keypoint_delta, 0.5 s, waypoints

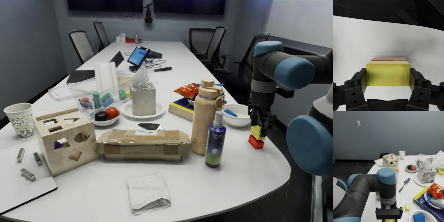R 345 364 633, 13 99 4, 15 2 -99, 52. Camera 437, 1 43 90, 100 -2 0

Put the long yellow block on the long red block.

R500509499498500516502501484
